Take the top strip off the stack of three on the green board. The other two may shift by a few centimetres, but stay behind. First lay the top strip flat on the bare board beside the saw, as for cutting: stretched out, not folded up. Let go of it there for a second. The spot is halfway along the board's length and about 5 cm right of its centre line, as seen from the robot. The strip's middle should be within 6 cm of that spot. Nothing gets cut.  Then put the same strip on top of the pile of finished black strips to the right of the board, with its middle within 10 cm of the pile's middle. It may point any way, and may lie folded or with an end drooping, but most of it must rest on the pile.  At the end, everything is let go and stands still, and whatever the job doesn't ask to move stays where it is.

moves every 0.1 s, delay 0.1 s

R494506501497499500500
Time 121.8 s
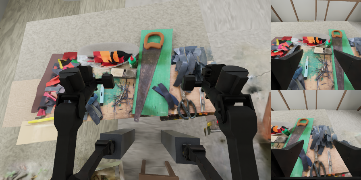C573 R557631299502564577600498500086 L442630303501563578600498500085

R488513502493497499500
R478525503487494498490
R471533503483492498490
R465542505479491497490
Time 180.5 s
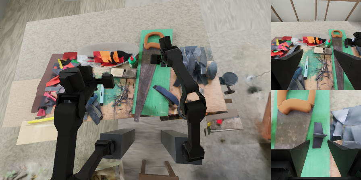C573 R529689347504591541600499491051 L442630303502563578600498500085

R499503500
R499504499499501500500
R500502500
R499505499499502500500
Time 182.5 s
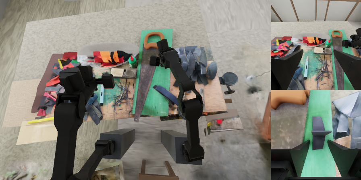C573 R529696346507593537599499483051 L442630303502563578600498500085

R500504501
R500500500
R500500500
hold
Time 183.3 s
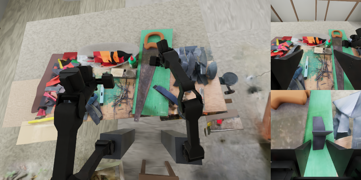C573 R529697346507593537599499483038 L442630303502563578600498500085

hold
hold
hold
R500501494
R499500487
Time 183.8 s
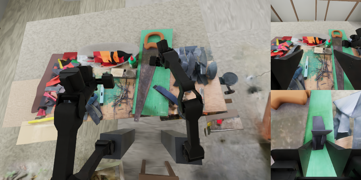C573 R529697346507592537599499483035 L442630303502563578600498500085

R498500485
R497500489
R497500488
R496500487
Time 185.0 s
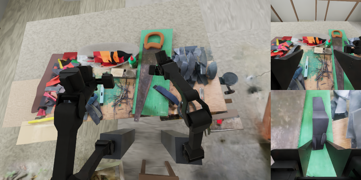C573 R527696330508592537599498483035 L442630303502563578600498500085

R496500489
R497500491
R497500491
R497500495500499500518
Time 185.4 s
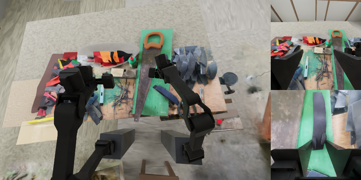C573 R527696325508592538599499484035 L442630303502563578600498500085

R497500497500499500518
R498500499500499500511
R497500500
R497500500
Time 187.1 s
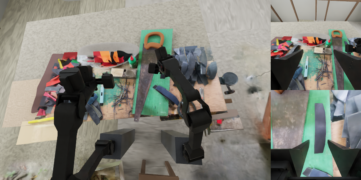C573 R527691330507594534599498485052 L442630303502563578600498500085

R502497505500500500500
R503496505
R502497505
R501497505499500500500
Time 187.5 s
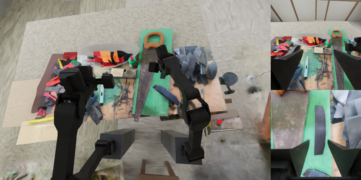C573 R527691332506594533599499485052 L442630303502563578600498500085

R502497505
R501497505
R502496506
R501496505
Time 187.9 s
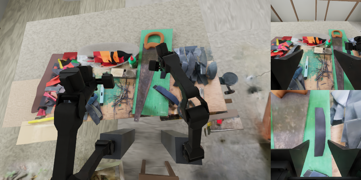C573 R527690334506594532599499485052 L442630303502563578600498500085

R502498505
R502497504
R502498502
R502498502
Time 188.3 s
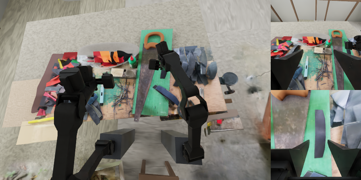C573 R527690335506594532599498485052 L442630303502563578600498500085

R502499501
R501498501
R501498501
R501498501
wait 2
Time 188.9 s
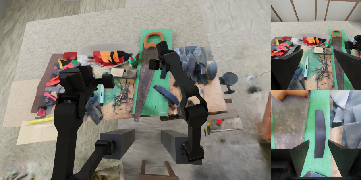C573 R528689336506594532599499485052 L442630303502563578600498500085

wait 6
R501501500499500501500
R501502501498500501500
R502504502
R503505501498501500500
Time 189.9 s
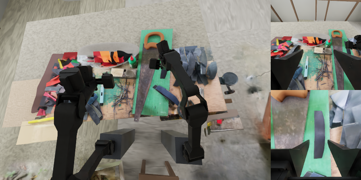C573 R528690336506595531599499484052 L442630303502563578600498500085

R502505501
R502505501498500500500
R502506501498500500500
R502504501498500500500
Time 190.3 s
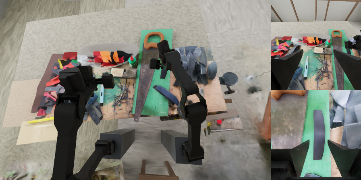C573 R529691337506595529599499484052 L442630303502563578600498500085

R502505500498500500500
R502505501498501501500
R501505501
R501505501498500501500
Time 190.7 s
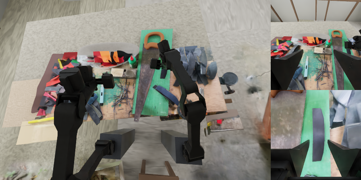C573 R529693337506596527599499484052 L442630303502563578600498500085

R501506500
R501505500
R501505500
R501505500
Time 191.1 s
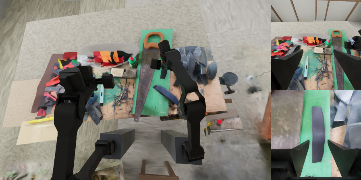C573 R530695337505596526599499484052 L442630303502563578600498500085

R500506500
R500506500
R500505499
R501505499
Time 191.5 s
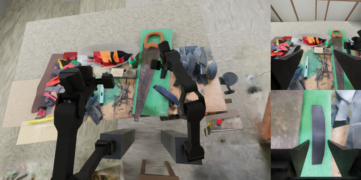C573 R530696337505596526599499484052 L442630303502563578600498500085

R501505500
R500503500
R500505499
R500500500
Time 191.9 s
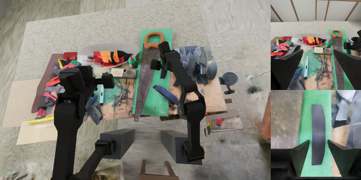C573 R530697337505596526599500484052 L442630303502563578600498500085

R500500500
hold
hold
R500502500500500500482
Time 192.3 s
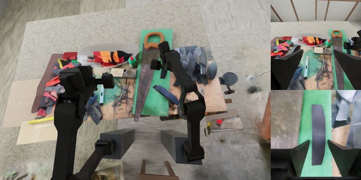C573 R530697337505596526599499484052 L442630303502563578600498500085

R500501500500500500482
R501502499500500500493
hold
hold
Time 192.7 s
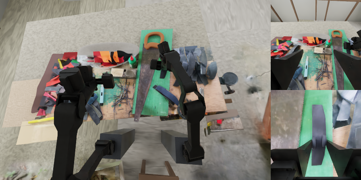C573 R529697337504596527599500484037 L442630303502563578600498500085

hold
R501498500508500498507
R501495499516500497500
R499490501521500496500
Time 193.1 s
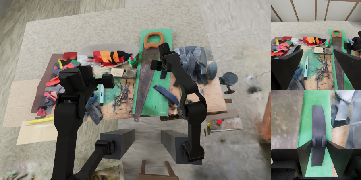C573 R530697337506594533599500484037 L442630303502563578600498500085

R499490499521500496500
R499488499521500496500
R499488499520500497500
R499490500514500498500
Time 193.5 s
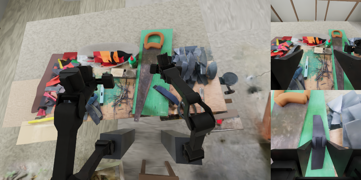C573 R530694336511581557599498484037 L442630303502563578600498500085

R499494500507500499500
R500497500503500500517
R499497500501499501517
R499497501501500501510
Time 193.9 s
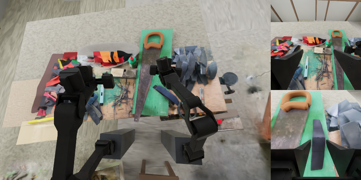C573 R530693336512575565599498484050 L442630303502563578600498500085

R499498501
R499497501
R500497501
hold
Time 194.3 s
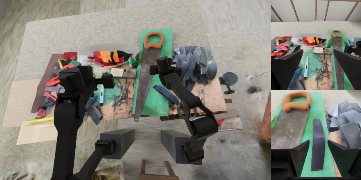C573 R530692336512575565599498484052 L442630303502563578600498500085

hold
R500502501497499500500
R500503503494500501500
R501503503492500501500
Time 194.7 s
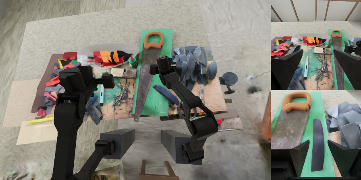C573 R530692337511576564599498485052 L442630303502563578600498500085

R500503503492500501500
R501504503493500501500
R501504502495500501500
R501503502494500501500
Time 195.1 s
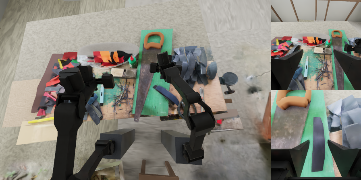C573 R530693338510583555599498485052 L442630303502563578600498500085

R500502503493500501500
R501502503492500502500
R501504503492500502500
R501503503492500501500
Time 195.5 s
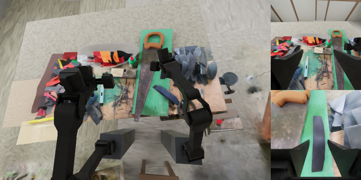C573 R530694339509588547599499485052 L442630303502563578600498500085

R500503502495500501500
hold
hold
hold
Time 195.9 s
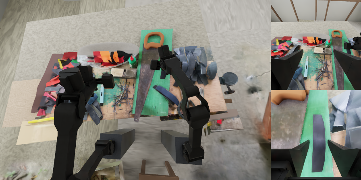C573 R530695340507590542599499485052 L442630303502563578600498500085

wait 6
R500500498497500500500
R499501496493500500500
R499500496492500501500
R500501495492500501500
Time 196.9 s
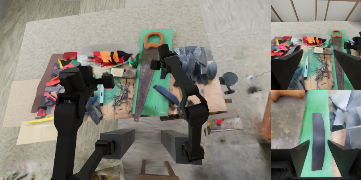C573 R530695339508593537599498484052 L442630303502563578600498500085

R500501495492500501500
R499502495492500501500
R499502497495500501500
R500503498
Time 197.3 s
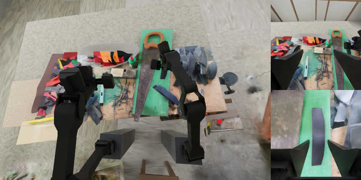C573 R530696337506596527599498485052 L442630303502563578600498500085

R500505498
R500505499
R499502500
R500503500
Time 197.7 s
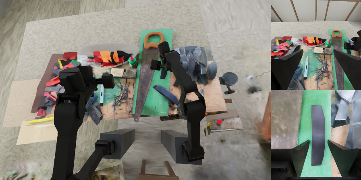C573 R530697337506596526599498484052 L442630303502563578600498500085

R500500500
R500500500
hold
hold
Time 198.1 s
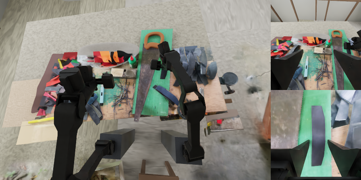C573 R530697337506596526599498484052 L442630303502563578600498500085

hold
R500502500
R500501500500500500482
R500501499500500500482
R501501500500500500492
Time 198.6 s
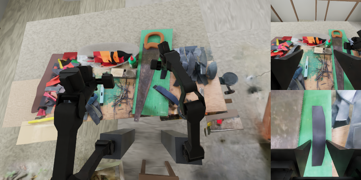C573 R530697337505596526599499485040 L442630303502563578600498500085

R501502499
hold
hold
R500497500508500499500
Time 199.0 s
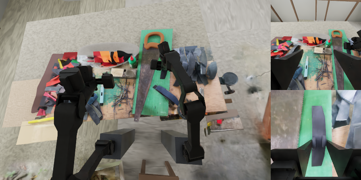C573 R530697337505596526599499485037 L442630303502563578600498500085

R500493500517500497500
R499487502521500496500
R499485501521500496500
R500483502521500497500
